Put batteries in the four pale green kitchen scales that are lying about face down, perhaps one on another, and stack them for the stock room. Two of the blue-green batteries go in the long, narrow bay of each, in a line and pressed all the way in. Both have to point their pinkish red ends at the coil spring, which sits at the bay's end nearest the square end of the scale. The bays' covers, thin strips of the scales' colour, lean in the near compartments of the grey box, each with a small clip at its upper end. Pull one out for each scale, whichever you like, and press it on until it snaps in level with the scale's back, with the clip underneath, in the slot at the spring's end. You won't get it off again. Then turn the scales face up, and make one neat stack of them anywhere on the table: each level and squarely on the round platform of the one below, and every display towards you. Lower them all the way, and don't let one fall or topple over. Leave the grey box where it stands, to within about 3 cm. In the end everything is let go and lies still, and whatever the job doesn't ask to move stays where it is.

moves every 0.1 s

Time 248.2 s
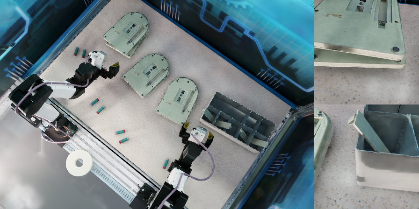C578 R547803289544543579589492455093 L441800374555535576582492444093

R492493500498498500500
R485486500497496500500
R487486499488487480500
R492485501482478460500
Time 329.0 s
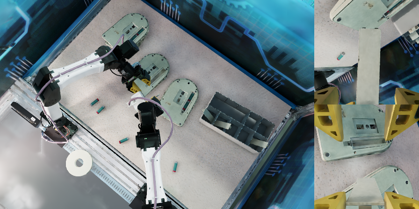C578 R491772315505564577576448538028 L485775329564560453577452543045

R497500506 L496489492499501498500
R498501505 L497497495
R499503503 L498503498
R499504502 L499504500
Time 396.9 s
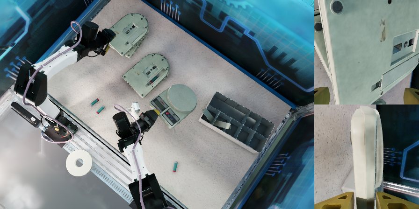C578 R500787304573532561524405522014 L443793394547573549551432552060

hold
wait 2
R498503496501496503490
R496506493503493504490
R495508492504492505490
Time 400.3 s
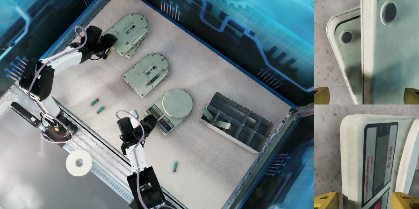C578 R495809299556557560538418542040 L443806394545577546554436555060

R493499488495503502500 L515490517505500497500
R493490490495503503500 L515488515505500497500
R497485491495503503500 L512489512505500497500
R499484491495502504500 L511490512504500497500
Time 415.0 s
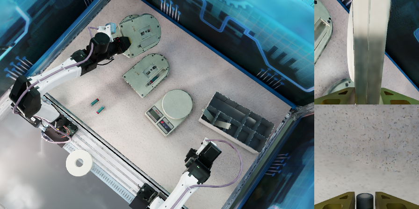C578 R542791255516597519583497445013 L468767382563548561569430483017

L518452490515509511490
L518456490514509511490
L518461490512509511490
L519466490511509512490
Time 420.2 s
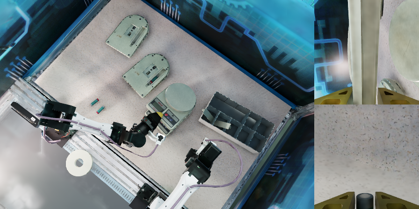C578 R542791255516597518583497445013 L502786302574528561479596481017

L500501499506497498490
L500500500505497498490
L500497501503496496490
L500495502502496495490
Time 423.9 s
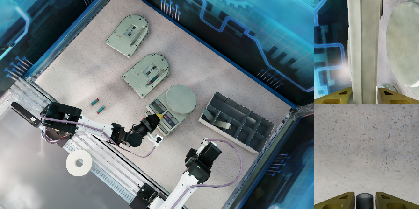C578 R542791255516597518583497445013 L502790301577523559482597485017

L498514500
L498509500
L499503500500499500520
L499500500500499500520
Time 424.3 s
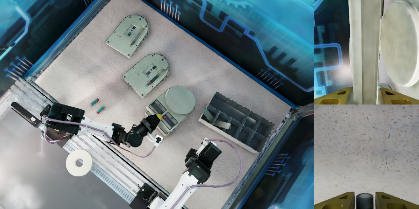C578 R542791255516597518583497445013 L502792301578523559482597486027

L499501500500499501517
L497505500501499503500
L497506500501499503500
L498506500501499503500
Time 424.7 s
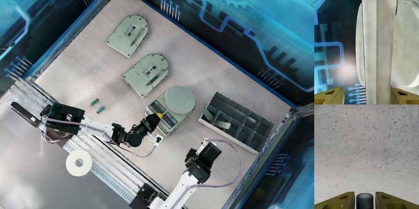C578 R542791255516597518583497445013 L502792301577522560484598485035

L498506499501500503500
L498506499500500503500
L499506499500500503500
L499506500500500503500
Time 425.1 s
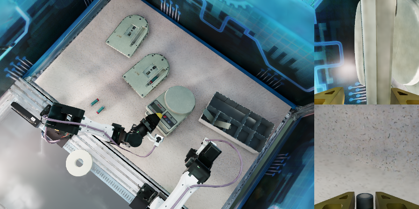C578 R542791255516597518583497445013 L501792302577523560482597486036

L499513499498500505500
L498520498495500507500
L498526497493501509507
L500528495492501510507
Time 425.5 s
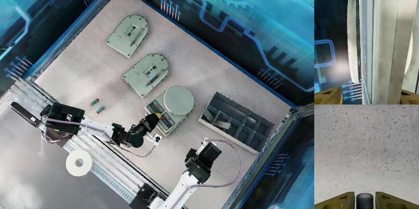C578 R542791255516597518583497445013 L500797302574530561476596483040

L502526494492502509505
L503524493492502508500
L498521490494502507500
L493517487495502505500
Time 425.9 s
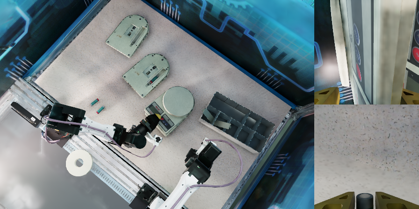C578 R542791255516597518583497445013 L499802301571537559470593478043

L489512484496502504500
L485509481497502503500
L483488483494502507500
L483466489492501511500
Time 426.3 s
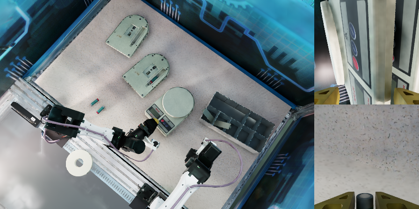C578 R542791255516597518583497445013 L495804296570543557464590475044

L487462495492500509500
L495469495493501504500
L493495497496501506500
L490515498499502509500
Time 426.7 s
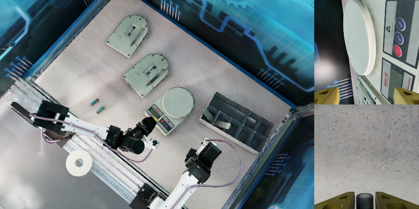C578 R542791255516597518583497445013 L495792295570546555465589470044

L493513497499502508500
L495510497498502505500
L497508498498502504500
L499504498
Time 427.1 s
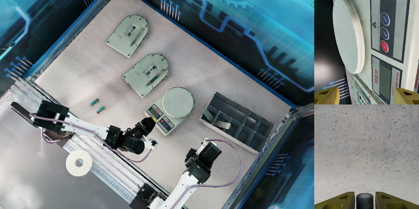C578 R542791255516597518583497445013 L493795295568550554460587470044

L500502499
hold
hold
hold
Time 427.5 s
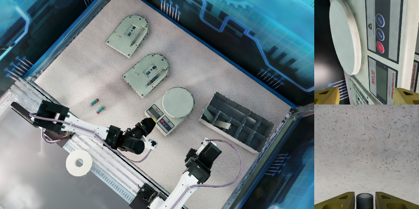C578 R542791255516597518583497445013 L493796294568551553459586469044

hold
L493492502499499500500
L486486505498498501500
L486486505482487488500
L490486504467475474500
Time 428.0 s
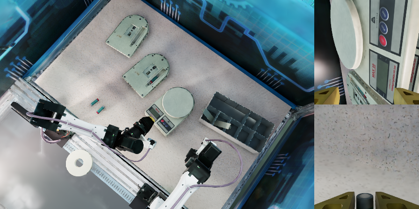C578 R542791255516597518583497445013 L491793295567552553465585460044

L494493503455466464500
L495499503449461460500
L481502507457467472500
L468504512466474485500
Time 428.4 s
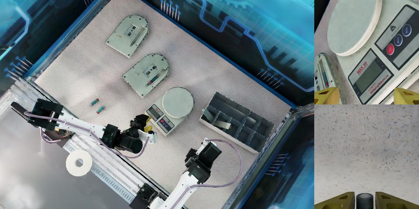C578 R542791255516597518583497445013 L489793295567553552509564424044

L464505514477483496500
L459508517481485502495
L455514517482486506495
L460516514486489507500
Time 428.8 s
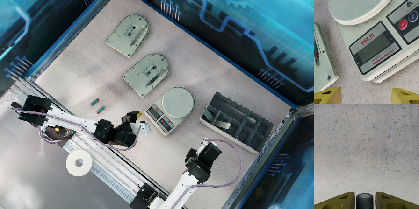C578 R542791255516597518583497445013 L480793299560563549522547414040

L457517514486489509500
L455517514485488509500
L461515512488490508500
L459514513487489508495
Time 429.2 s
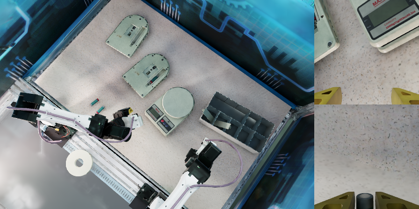C578 R542791255516597518583497445013 L470796302551572546529536411038

L457515513485488509495
L450518515483486510495
L447518515482484511500
L447518512481484511500
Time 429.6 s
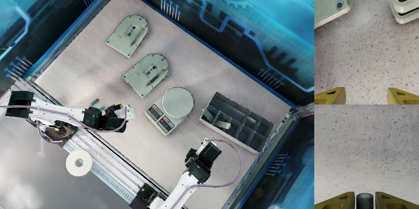C578 R542791255516597518583497445013 L459799307541582540540523411033

L448519511481484511500
L448519510481483511500
L449519508481484511500
L461515504486489509500
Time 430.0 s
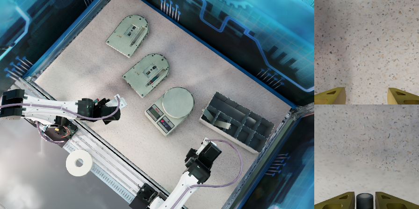C578 R542791255516597518583497445013 L447802311529591530554510417033

L463514502487490508500
L466513501488491508500
L466512503489490508500
L472510501492493507500
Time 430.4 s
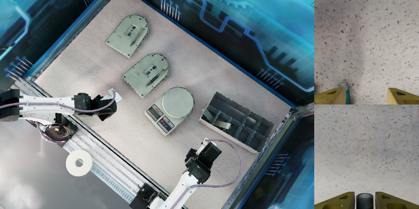C578 R542791255516597518583497445013 L441804313523595523563504422033

L474509499492494506500
L475509499493495506500
L476509500493495506500
L477509499494496506500
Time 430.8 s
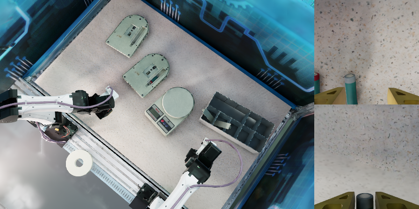C578 R542791255516597518583497445013 L437805314520596519567500426033

L477509499494496506500
L477508499494496506500
L477507499494496506500
L480507498495497505500
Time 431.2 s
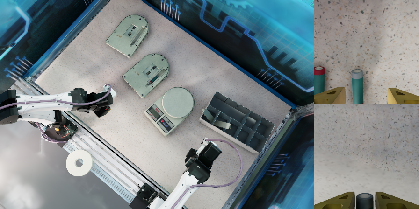C578 R542791255516597518583497445013 L434806316518597516571499429033

L483506496496499505500
L485506496497500505500
L486506496498500504500
L486505497498500504500
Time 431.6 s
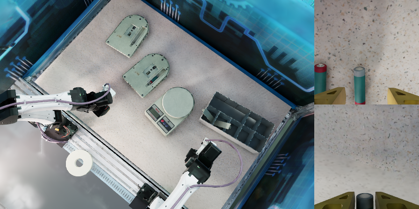C578 R542791255516597518583497445013 L433807315517597515571498430033

L487505497498500504500
L489504498498500504500
L493503498
L495502499
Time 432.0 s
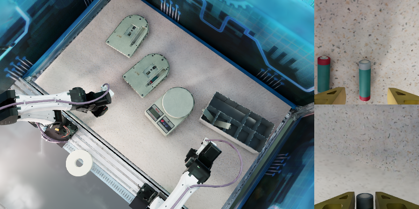C578 R542791255516597518583497445013 L431808315514598513572499430033

L497501499
hold
hold
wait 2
R496491511500501499490
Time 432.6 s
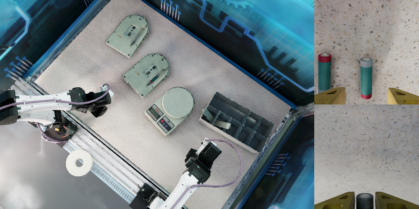C578 R542791255516597518583497445013 L430808315513598513572499430033

R493482523500501497490
R492474533500502496490
R490478539500503495490
R490486538500506494490
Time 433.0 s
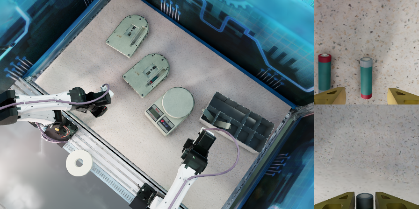C578 R539785267519596520584495447013 L430808315513598513572500430033

R489494537499507494490
R494496527500507494490
R497495530501508493490
R497493535503508492490
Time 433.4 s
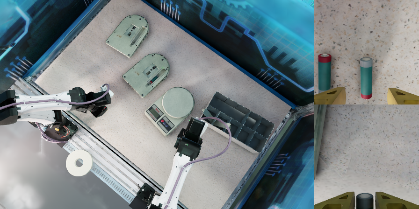C578 R534785276523596517583490444013 L430808315513598513572500430033

R494492545504506491490
R496494537504506493490
R498494538506506492490
R498493541507507492490
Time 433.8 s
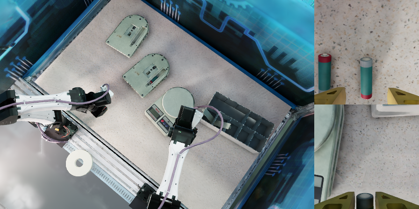C578 R531785286527595516581486443013 L430808315513598513572500430033

R495492550508506491490
R496493544508505492490
R497494543509506492490
R497493544509506491490
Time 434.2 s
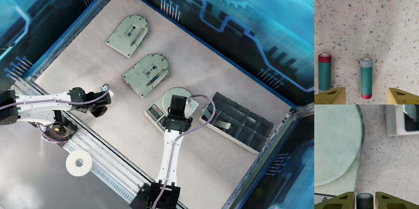C578 R527785297533593518579484440013 L430808315513598513572500430033

R494493551510506491490
R495494544509505492490
R495494543510505492490
R496493544510505492490
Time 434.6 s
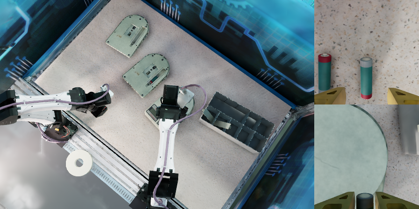C578 R524785309538590521577483438013 L430808315513598513572500430033

R494492551512505492490
R494494543510505493490
R494496543510505493490
R494497545511505493490
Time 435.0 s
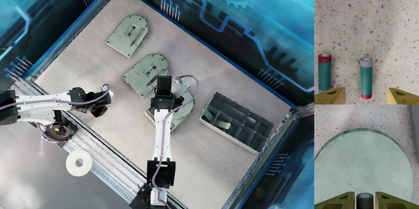C578 R521785321542587526575483435013 L430808315513598513572500430033

R492498550512505493490
R493499540510504494490
R493501541511504494490
R493503543512505494490
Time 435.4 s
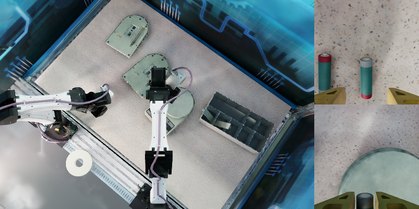C578 R518787332545584530573485433013 L430808315513598513572500430033

R491505551514505494490
R492506542512504495490
R491509541512504495490
R492509542513505495490
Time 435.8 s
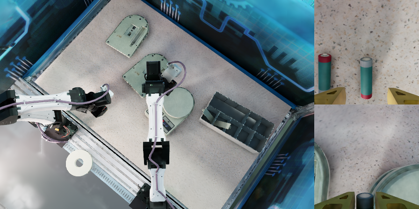C578 R515791343548580535571487431013 L430808315513598513572500430033

R492509548515505495490
R492509540513504495490
R493510534512504496490 L503508503
R494508530512504496490 L504515504
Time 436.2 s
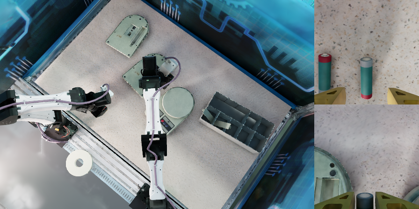C578 R512797353551577539570491429013 L430808315513598513572500430033

R495505530512504497490 L505520505
R495505527511503497490 L506522505
R496504524510503497490 L508519505
R496503520509503497490 L509515505
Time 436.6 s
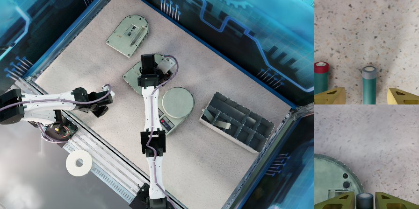C578 R511800358552574542569493428013 L430813316512598513572500430033

R496502519509503497490 L508513505
R496501518509502497490 L506513504
R496501518508502497490 L505513504
R496502518508502498490 L504514503
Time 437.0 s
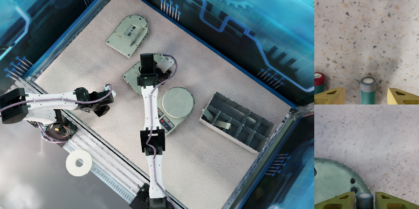C578 R511801361552573545569495427013 L431815317513598513572500430033

R497501516507502498490 L504512503
R497502511506502498490 L504509502
R497500509506502497490 L503507501
R498499509506502497490 L502506501
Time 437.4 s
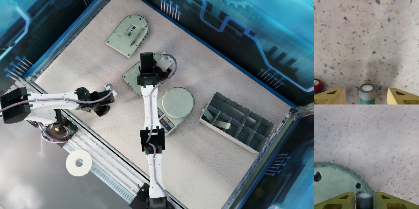C578 R511802362552572546568497427013 L432817317513598513572500430033

R498499508505502498490 L501506500
R498500507504502498490 L501506500
R498501506504502498490 L500506500
R499501505503501498490 L500503500
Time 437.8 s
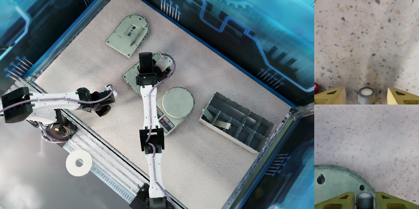C578 R510802364554570547568497426013 L432818317513598513572500430033

R500499504 L501501501
R501500502
R501502500
R501503499
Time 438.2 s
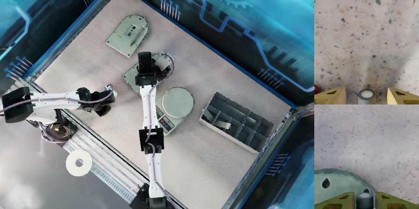C578 R510801365555568548567498426013 L432818318513598513572500430033

R501502499
hold
hold
L500500500501500500475
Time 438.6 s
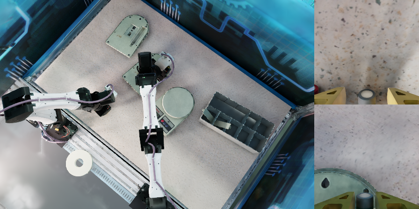C578 R510802364555568548567498426013 L432818318513598513572500430026

L500500500501500500475
L500500500501500500488
L500500499500500499495
L500500499500500499495
L500500499500500499495
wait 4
